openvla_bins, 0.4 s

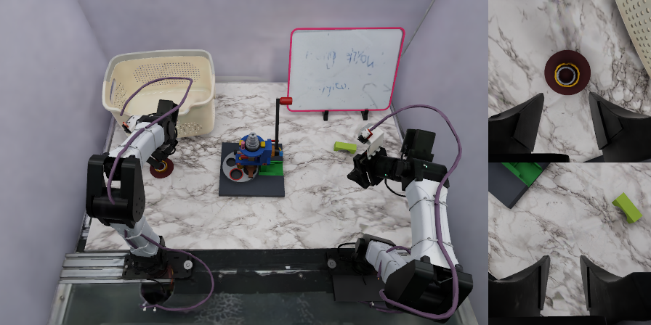R 327 24 867, -49 -16 86, 76 -56 32, 42. L -285 -17 990, -49 20 85, 45 -78 44, 62. Camera 940, 1 -49 -87

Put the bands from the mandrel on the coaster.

done
